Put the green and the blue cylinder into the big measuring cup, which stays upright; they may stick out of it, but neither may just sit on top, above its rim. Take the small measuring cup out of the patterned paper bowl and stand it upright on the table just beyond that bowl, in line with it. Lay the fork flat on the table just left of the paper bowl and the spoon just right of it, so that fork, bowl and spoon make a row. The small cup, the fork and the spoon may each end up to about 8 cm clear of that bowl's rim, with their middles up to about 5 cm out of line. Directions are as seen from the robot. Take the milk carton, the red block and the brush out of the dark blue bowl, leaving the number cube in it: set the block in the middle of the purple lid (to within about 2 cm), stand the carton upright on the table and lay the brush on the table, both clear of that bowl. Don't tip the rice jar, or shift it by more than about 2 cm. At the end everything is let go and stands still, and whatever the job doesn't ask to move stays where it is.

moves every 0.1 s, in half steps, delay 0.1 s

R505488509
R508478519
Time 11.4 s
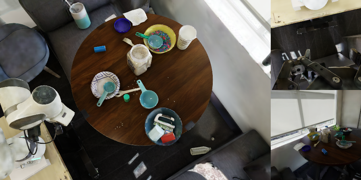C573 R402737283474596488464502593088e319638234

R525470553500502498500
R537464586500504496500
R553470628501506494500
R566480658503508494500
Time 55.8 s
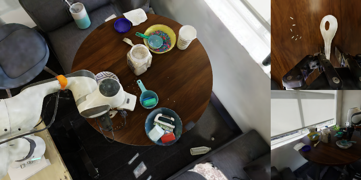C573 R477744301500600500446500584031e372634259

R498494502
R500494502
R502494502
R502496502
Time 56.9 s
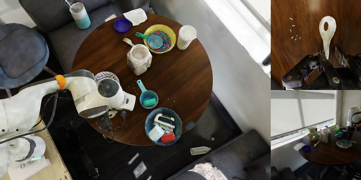C573 R476742301501600500446500584031e370634258

R480412536
R456406578490498497500
R438410612485500494500
R428432627481502492500
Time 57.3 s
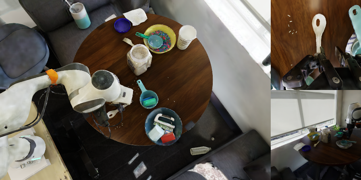C573 R472731310503600500444502583031e366633259

R431452623477502491500
R447470597477502491500
R464478573481504494500
R485484547485504494500
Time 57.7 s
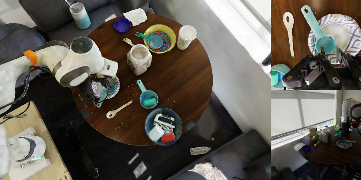C573 R460724329507599493443510582031e362632261

R499490530488506497500
R508496515490506499500
R513498505490504499500
R516500500490504499500
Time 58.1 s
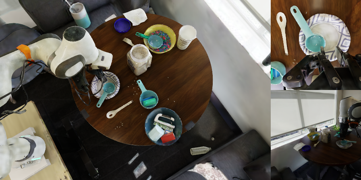C573 R457723333508599491444512582031e361632262

R516500500492504499500
R514500499492504499500
R514498499492504499500
R512498501494504499500
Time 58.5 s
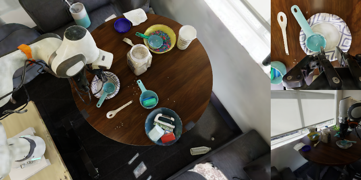C573 R458723333509599489444514582031e363633263

R508500501
R506500501
hold
hold
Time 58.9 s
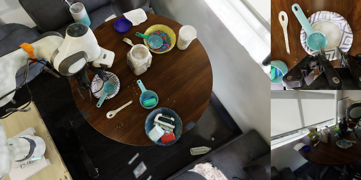C573 R460723333508599487445515582031e364633264

hold
hold
R496500498
R496500498
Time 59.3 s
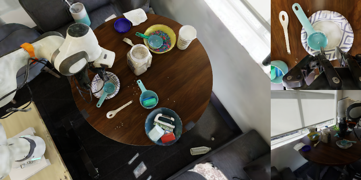C573 R460723333508599487445515582031e364633264

R496500498
R496500498
R496500498
R496500498
R496500498
R496500498
R496500498
R496500498
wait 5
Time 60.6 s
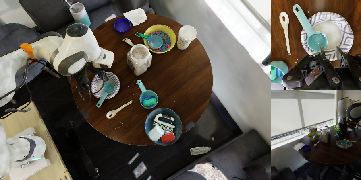C573 R459723333509599487445515582031e364633263

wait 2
R502514498
R502528496
R503548492
R503562492
R505562494
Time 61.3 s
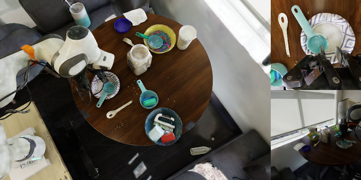C573 R459728332508599487445515582031e364633263

R506556499
R508546501
R510538503
R512530503
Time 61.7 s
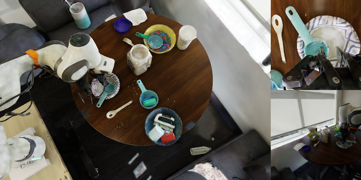C573 R458735331507599488445514582031e365633264

R514528503
R514520503
R513514505
R513510505
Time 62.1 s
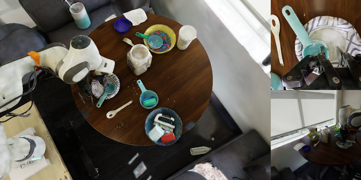C573 R458737331507599488445514582031e366633264

R513508505
R513508505
R513508505
R512506505
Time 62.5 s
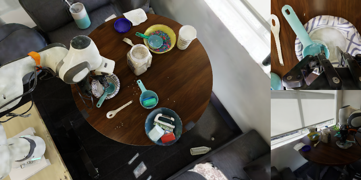C573 R458738331508599488445515582031e366633264

R508504505
R506500505
R504498504
R504496504
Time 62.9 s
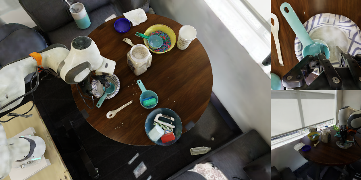C573 R459739331509599488445515582031e367634264

R502496502
hold
hold
hold
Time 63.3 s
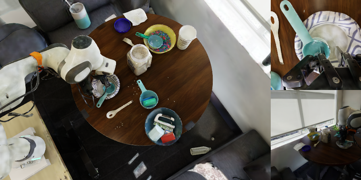C573 R460738332509599488445515582031e367634264

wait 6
R498500498498500502470
R498500500498500500470
R500500500498500500474
R502500500500500500484
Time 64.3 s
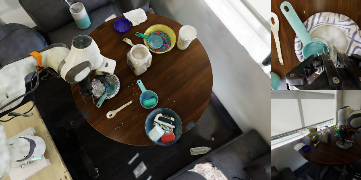C573 R459738331509599487445516582007e367634265

R500500500500502500493
R496506500500502502495
R496506500500502502495
R496506500
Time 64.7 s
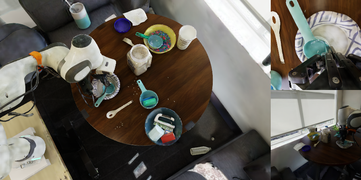C573 R460737331509599487445516582005e367634265

R496506500
R496506500
R496506500
R496506500
R496490500
R496474500
R503442508
R512410519
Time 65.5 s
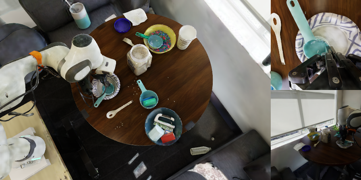C573 R459736331508599485446517582005e367634265

R531408548512472501496
R545420569520444504496
R550450578525418507496
R554474580527408507496
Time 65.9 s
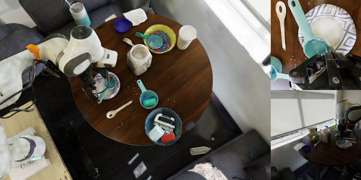C573 R463726338508599492431512571004e369634265

R558494577530406501496
R561504573530410497496
R554514562529422493496
R546520555525432493496
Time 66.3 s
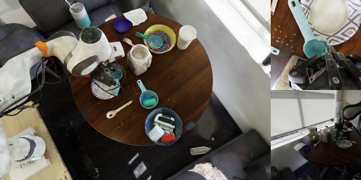C573 R469728347506600507407503535004e374636267

R534526542519450492496
R525528531515464492496
R518522520513478493496
R513516513511488493496
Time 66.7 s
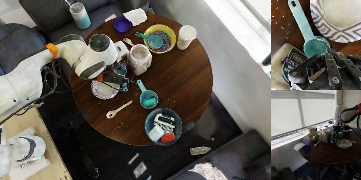C573 R472735351505599513401502516004e379638268

R508510505509492493496
R506506503509494493496
R504500500509496493496
R504500500507496495496
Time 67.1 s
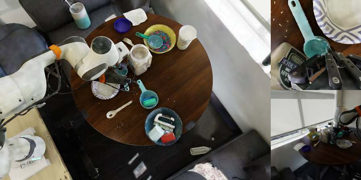C573 R473737352505599515401503515004e380639268

R502500498507496495496
R502500498507496495496
R502500498507496495518
R502500498507496495518
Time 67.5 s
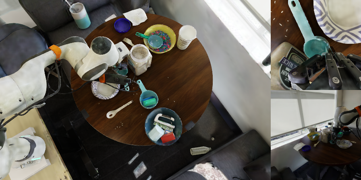C573 R473737352505599515401503515006e380639268

R502498498507496495516
R502492498506496497506
R502486498
R500484498
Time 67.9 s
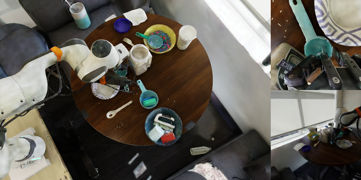C573 R474739352506598518401504513022e380639268

R498486498
R496490500
R496496500
hold
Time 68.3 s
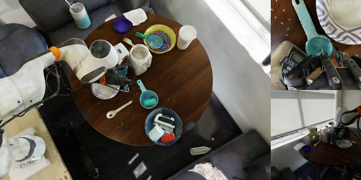C573 R473736352507598518401505513022e379638267

hold
R500488500
R500470498
R495438506498508500500
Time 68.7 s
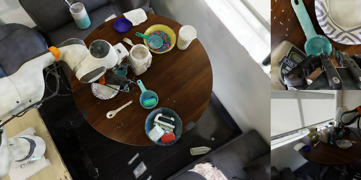C573 R473736352507598518401505513022e378638267

R491410511496514500500
R478410536494542497500
R469422561493566493500
R466450573491584489500
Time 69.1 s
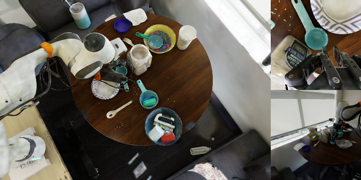C573 R471724355511598517404506528022e374636267

R469474579491594487500
R486488575494596483506
R503494569496598481506
R525500569502598478506
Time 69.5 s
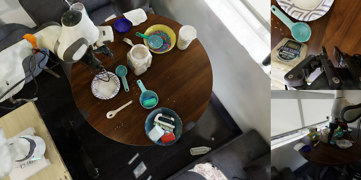C573 R463720367524597508427513567028e372637271

R539506570505600474500
R553510570509598471500
R561512573511598469500
R569514574514596465500
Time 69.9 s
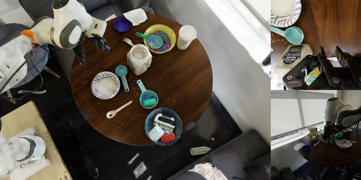C573 R465721376536593498468514594030e375640279

R574514576516596463500
R579514575518588464506
R581514575518580464506
R579514569516566467506
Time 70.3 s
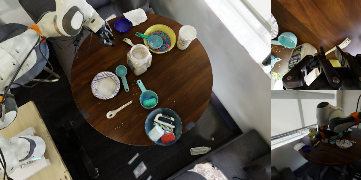C573 R472723385546588490512506599036e380648289

R575512566511554469500
R565508555507536477500
R555506546500524482500
R541502531497514488500
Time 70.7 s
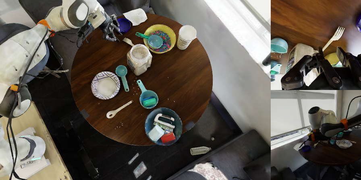C573 R479725393551585485531497595037e384656299

R532498520495510489500
R525496513495508489500
R519496508495508489500
R515496506495506489500
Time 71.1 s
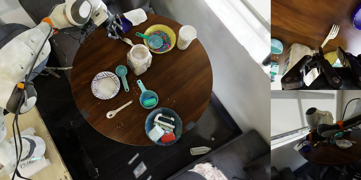C573 R481725395551585485533497594037e385660302

R516498504495506489500
R513500505495506491500
R510500505497504494500
R508498505
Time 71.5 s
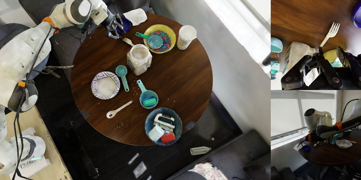C573 R482725395554582482535498594037e385662303

R506496501
R502496498
R500496496
R498498496
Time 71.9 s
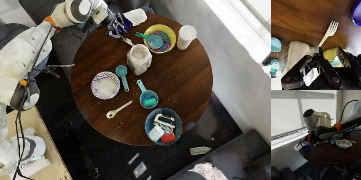C573 R483724396555582481535498593037e385663304

R496500498
R496502498
R496502498
R496502498
R496502496
R496502496
R496502498
R496500498
R496500498
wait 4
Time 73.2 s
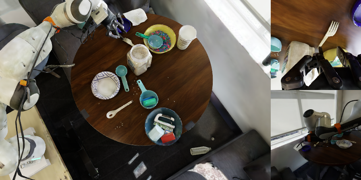C573 R482725395554582481535498594037e385663304

hold
hold
hold
hold
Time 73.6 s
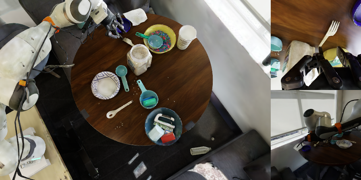C573 R482724395554582481535498594037e385662304

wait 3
R510512499500500498500
R518526498498502496500
R533548493495506487500
R549566491490510479500
R557572492490510479500
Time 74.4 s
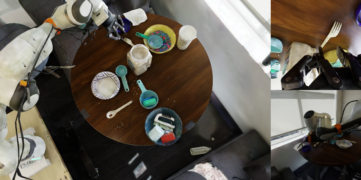C573 R485730392556580478537500593037e386664305

R557572498492508481500
R548554505496506483500
R541534508499504486500
R535518512499502488500
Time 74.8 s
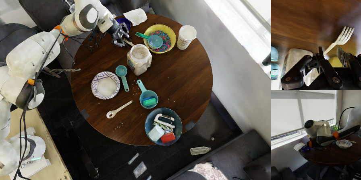C573 R490740390558577474539501592037e388668307

R531508513501502490500
R527508515501502490500
R527510515501502492500
R527514513501502492500
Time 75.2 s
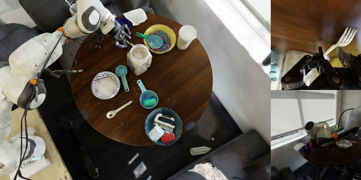C573 R492741390559577474540500592037e389669307

R527516513501500492500
R527518513501500492500
R527520513499500492500
R523518512499502494500
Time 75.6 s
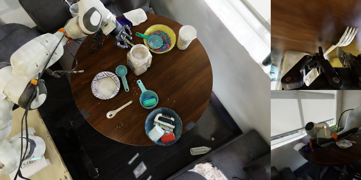C573 R493742390559576475539500592037e389670307

R521516514499502494500
R517516514501502494500
R515514512
R515514512
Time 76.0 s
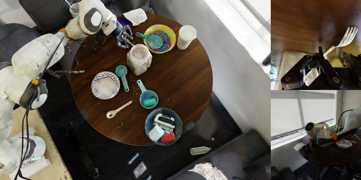C573 R494742390560576475540500592037e390671308

R515514512
R513514511
R511508511
R500500500500500500500
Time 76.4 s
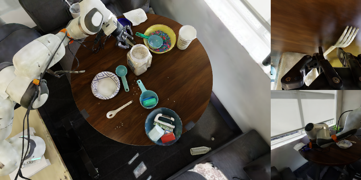C573 R495743390560576474540499592038e390672308

hold
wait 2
R498500500500500500463
R498500500500500500463
R498500500500500500467
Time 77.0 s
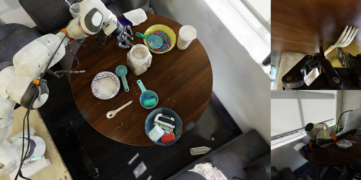C573 R495743390560576474540499592023e390672308

R498502500500500500477
R498502500500500500487
R498502500500500500489
R498502500500500500489
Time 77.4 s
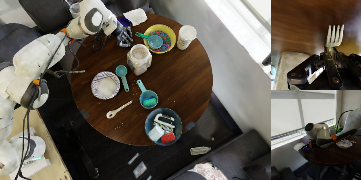C573 R495743390560576474540500592012e390671308

R498502500500500500489
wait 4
R485492504
R475482507
R443464508
R417448503
R385438482501486506490
R399442469499484506490
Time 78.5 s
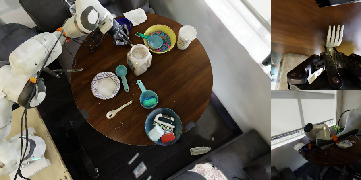C573 R487741394561576476537499593012e386667307

R379442445501470512490
R375450424501448514490
R399462427501452512490
R391466406499438512490
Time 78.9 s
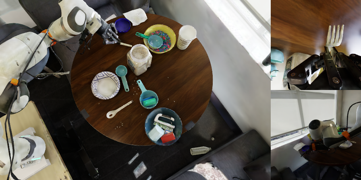C573 R472736390560579489520499598012e378652296

R389472392499424506490
R382476381500410500490
R383476367501410492490
R384478359499412486490
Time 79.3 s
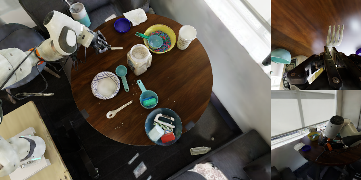C573 R459735379557581514481496598012e369638277

R397488370500428484490
R412496386500442482490
R436504419498462484490
R460510445497476488490
